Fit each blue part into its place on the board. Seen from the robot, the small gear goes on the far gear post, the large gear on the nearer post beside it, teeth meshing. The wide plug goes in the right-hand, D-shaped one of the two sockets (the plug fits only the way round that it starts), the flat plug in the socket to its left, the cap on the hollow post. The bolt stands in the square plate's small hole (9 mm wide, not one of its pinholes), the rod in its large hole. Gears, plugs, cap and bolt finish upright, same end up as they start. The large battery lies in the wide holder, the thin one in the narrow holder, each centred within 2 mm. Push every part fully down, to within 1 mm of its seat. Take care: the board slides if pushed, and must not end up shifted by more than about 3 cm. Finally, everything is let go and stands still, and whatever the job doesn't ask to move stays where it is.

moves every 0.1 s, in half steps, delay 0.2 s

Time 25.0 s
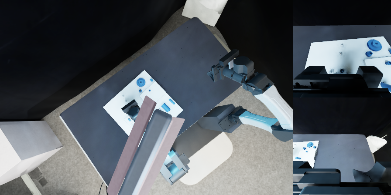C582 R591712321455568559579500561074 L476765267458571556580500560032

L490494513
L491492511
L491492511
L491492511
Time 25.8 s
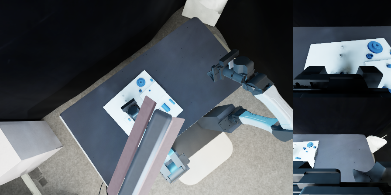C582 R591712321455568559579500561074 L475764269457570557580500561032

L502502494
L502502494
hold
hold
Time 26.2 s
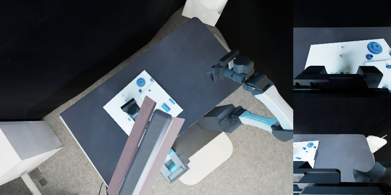C582 R591712321455568559579500561074 L475764269457570557580500561032

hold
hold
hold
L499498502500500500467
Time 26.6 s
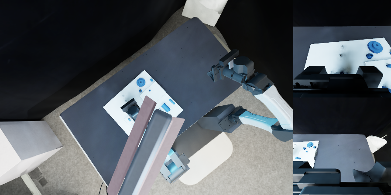C582 R591712321455568559579500561074 L475765269457571556580500561032

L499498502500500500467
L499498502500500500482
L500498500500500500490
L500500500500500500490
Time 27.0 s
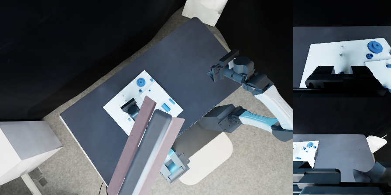C582 R591712321455568559579500561074 L475764269457571556580500561010

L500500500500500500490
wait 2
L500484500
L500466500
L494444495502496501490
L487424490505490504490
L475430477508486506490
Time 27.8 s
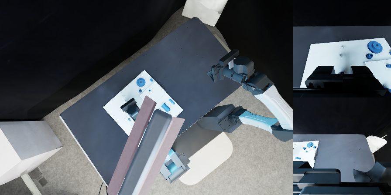C582 R591712321455568559579500561074 L475764269458572556580500561010

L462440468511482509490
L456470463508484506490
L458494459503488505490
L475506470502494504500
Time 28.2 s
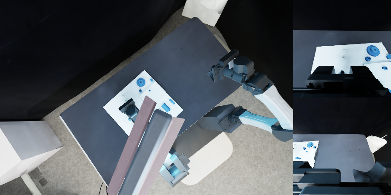C582 R591712321455568559579500561074 L472757267455570555577500564005

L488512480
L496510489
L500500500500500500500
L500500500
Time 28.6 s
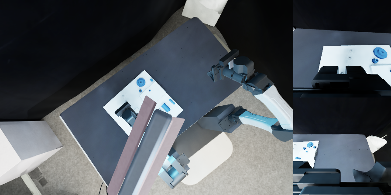C582 R591712321455568559579500561074 L468757263452570553574500567000

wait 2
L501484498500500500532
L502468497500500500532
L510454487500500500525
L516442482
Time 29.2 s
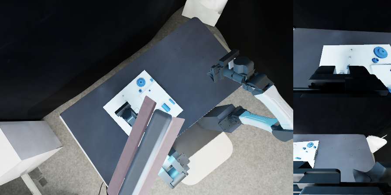C582 R591712321455567559579500561074 L468757263452570553574500567017

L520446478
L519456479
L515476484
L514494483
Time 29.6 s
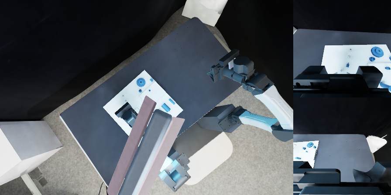C582 R591712321455567559579500561074 L469751262452570553574500567032

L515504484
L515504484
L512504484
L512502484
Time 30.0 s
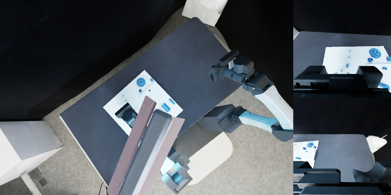C582 R591712321455567559579500561074 L469749261452569554574500567032

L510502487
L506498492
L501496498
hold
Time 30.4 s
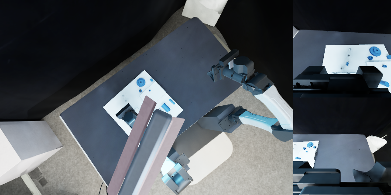C582 R591712321455567559579500561074 L471749260452570553574500567032

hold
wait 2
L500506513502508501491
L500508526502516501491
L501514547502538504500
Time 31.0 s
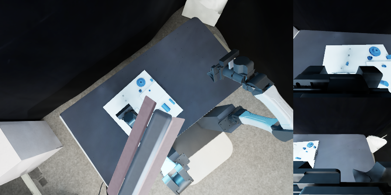C582 R591712321455567559579500561074 L471749260452570553574500567028

L498520567505556507500
L493528576505560507500
L485524580508556509500
L478518567511540509500
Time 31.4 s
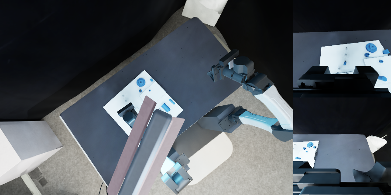C582 R591712321455567559579500561074 L473752262461571558583501556024

L472514555513526510500
L471512541513516510500
L470510535511510509500
L474506530509508507500
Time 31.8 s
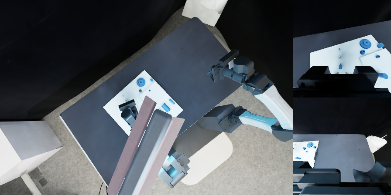C582 R591712321455567559579500561074 L473757268472571564592501540023

L476506527509506505500
L479506527509506505500
L479506524508504503500
L479506524506504505500
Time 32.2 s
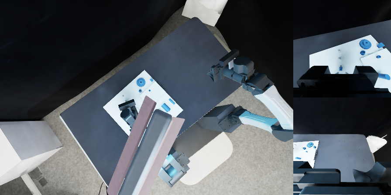C582 R591712321455567559579500561074 L472757269472570566592501538023

L481506524506504505500
L483502522505504504500
L486492517506502505500
L487486513506500505500
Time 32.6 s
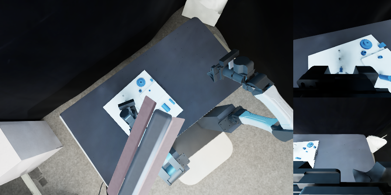C582 R591712321455567559579500561074 L472759270473570566593501537023

L492490507
L499496502
hold
hold
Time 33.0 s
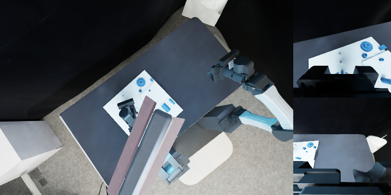C582 R591712321455567559579500561074 L470758272472567569593502537023

hold
L502510504497500498500
L503520510495502496500
L503530510495502493500
L508544503492502491500
L512544497492502491500
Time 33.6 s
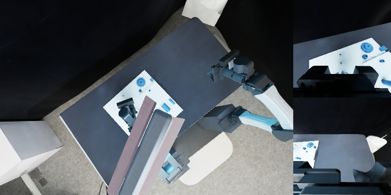C582 R591712321455567559579500561074 L469758273471566569593502537023

L512536497492502494500
L511526499494502495500
L510522500495502496500
L508520499495502496500
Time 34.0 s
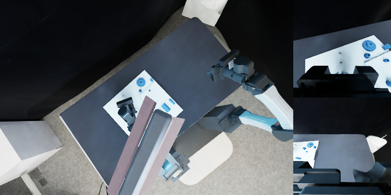C582 R591712321455567559579500561074 L469762273473569567593501536023

L508516499
L508514499
L510512500
L510512500
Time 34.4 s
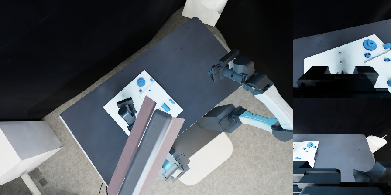C582 R591712321455567559579500561074 L469763273473569567593501536023

L508512499
L506508499
L506506499
L506502499
L504502498
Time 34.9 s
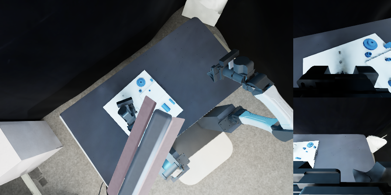C582 R591712321455567559579500561074 L469765273474570566593500536023

L504502498
L504502498
L504502498
L504502498
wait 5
L500500500500498500476
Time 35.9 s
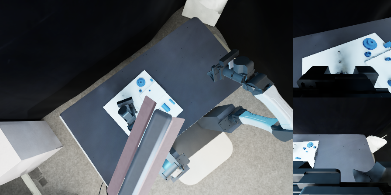C582 R591712321455567559579500561074 L469765273475571566593500536023

L500498500500498500476
L500498500500498500489
L498498499500498500490
L498500499500498500490
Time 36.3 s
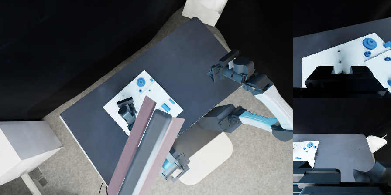C582 R591712321455567559579500561074 L470765273475571566593500536010

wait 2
L498484499
L498468499
L498440499
L497412500
L504400495
L513394487506498505490
L538414468505496504490
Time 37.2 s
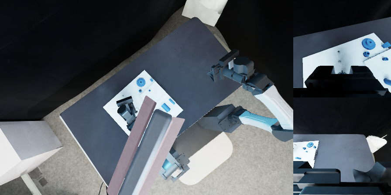C582 R591712321455567559579500561074 L470760273476573564593499536010

L557442453503496502490
L578472437
L588496424497494498490
L581502426498490499490
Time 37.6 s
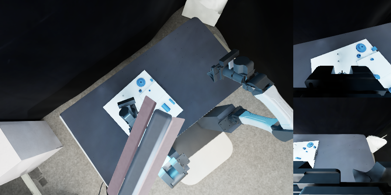C582 R591712321455567559579500561074 L475749270475570567594500535010

L573494430500490503490
L567488438503488505490
L563484440505488507490
L560488443505488507490
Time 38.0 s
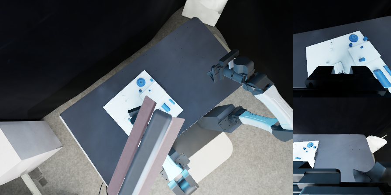C582 R591712321455567559579500561074 L490750258477573565593498536010

L559492442506488505490
L557496440505490504490
L558500439502490504490
L559504437500490503490
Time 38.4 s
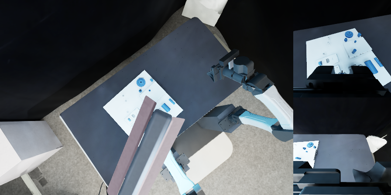C582 R591712321455567559579500561074 L502748250474571566593498538010

L562510434497490500490
L552526437496488499490
L544540441494488498490
L526560454494488498490
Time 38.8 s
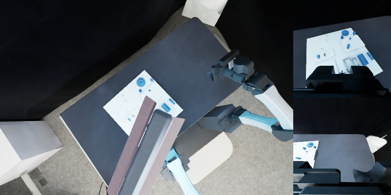C582 R591712321455567559579500561074 L513746242472568568592499538010

L512574466494490498490
L500572480497490500490
L492558497503492505490
L489538507508494506490
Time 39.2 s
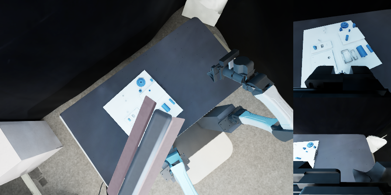C582 R591712321455567559579500561074 L517754236473572564591498540010

L486524512509494507490
L486508512511494509490
L487504510509494507490
L491502505508496506490
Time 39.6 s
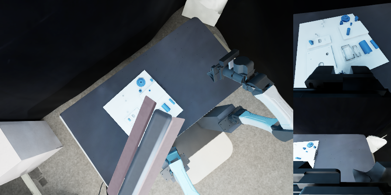C582 R591712321455567559579500561074 L518761236472573563591499541010

L492504501506496505490
L493506499505496504490
L494508498505496504490
L494506498
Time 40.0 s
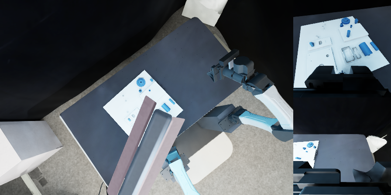C582 R591712321455567559579500561074 L517761237471571564591499542010

L494500501
L494496501
L496496502
hold
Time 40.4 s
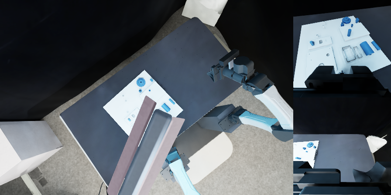C582 R591712321455567559579500561074 L517762236470570564590499543010

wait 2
L501506498496500499490
L501512498492500497490
L501514498491500495490
L501516498491500495490
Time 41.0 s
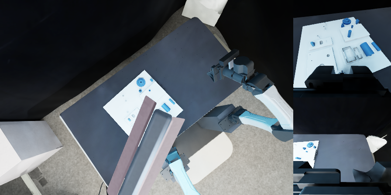C582 R591712321455567559579500561074 L516762237469570565590500543010

L499510502492500497490
L498506503494500498490
L498504506
L498500506
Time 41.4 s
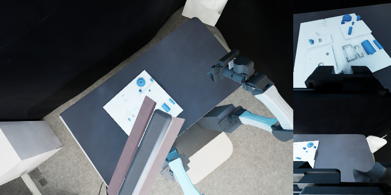C582 R591712321455567559579500561074 L517764236470572562590500543010

L498498506
L498498506
L498498506
L498498506
L498498506
L499498504
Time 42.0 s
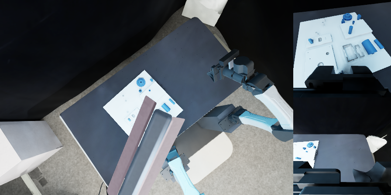C582 R591712321455567559579500561074 L517765236470573562590500543010

hold
hold
hold
hold
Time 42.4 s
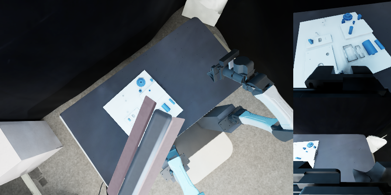C582 R591712321455567559579500561074 L516765236470573561590500544010

hold
hold
hold
L501502496
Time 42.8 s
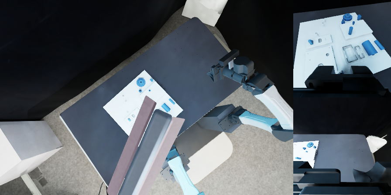C582 R591712321455567559579500561074 L516764237470573562590500543010

L502502497
hold
hold
hold
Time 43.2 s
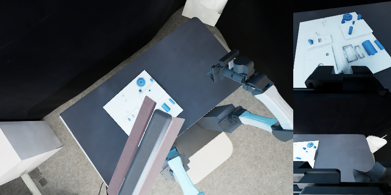C582 R591712321455567559579500561074 L516765237470573561590500543010

hold
L501500498501500498514
L500502497501500498512
L500500497501500498512
L501498498
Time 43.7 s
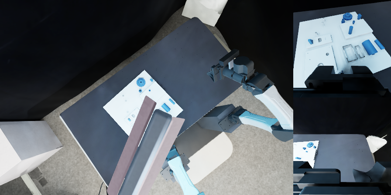C582 R591712321455567559579500561074 L516765236471574561590500543018

L502484497
L501468498
L502452501
L499444504
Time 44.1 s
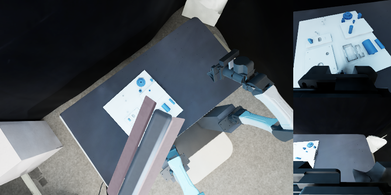C582 R591712321455567559579500561074 L517764236471574560590500543021

L501456498492502497500
L505474491482502491500
L507488488473502486500
L508500483465500483500
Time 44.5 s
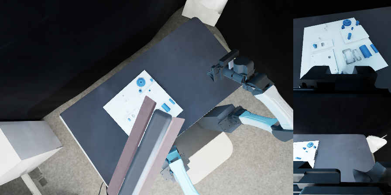C582 R591712321455567559579500561074 L516754238471574561590500543021

L512506479462500480500
L511506476460500479500
L511504476460500479500
L510502477460500479500
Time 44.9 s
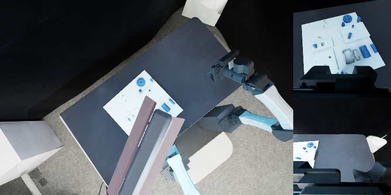C582 R591712321455567559579500561074 L515752238476584549590500543021

L513502477459500478500
L511500476459500478500
L514500476460500479500
L513500474460500479500
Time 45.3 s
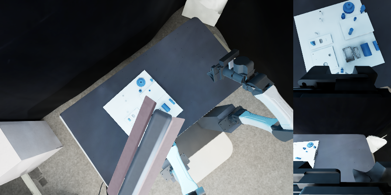C582 R591712321455567559579500561074 L515751238483592535590500543021

L514504476465500483500
L512506479470500484500
L512510479470500484500
L509512482468500482500
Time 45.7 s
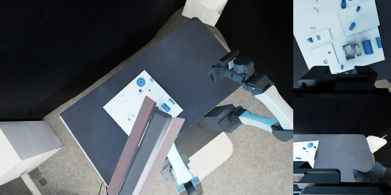C582 R591712321455567559579500561074 L516750238491598519590500543021

L508516486464500482500
L510518485459500478500
L509520482456500478500
L510520480455500477500
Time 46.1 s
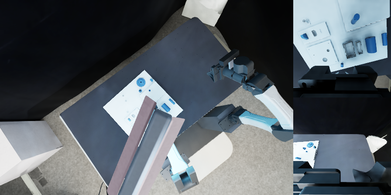C582 R591712321455567559579500561074 L516752237499600501590500543022

L510526480464500482500
L510530480471500485500
L510528480480500490500
L507524488489500494500
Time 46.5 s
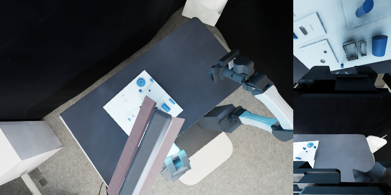C582 R591712321455567559579500561074 L516755237507599484590501543022

L504518495
L501514498
L501512498
L501512498
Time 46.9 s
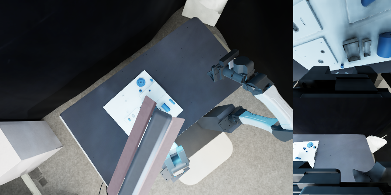C582 R591712321455567559579500561074 L517758235510597479590501543022

L501512498
L501512498
L501512498
L501510498
L503508500
L502506501
L500506500
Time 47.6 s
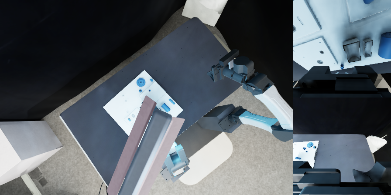C582 R591712321455567559579500561074 L517758235510597478590501543022

L500506500
L501506498
L501504498
hold
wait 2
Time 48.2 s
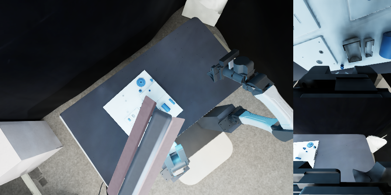C582 R591712321455567559579500561074 L517759234510597477590501543022

hold
hold
L499510502497500498500
L499520502492500497500
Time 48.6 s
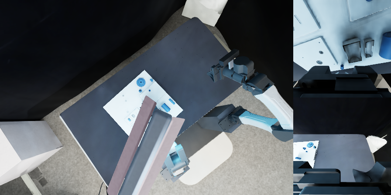C582 R591712321455567559579500561074 L517759235510597477590501543022

L498528503489500494500
L498530506491498495500
L494520511497498498500
L492510517500500500500
L492506519
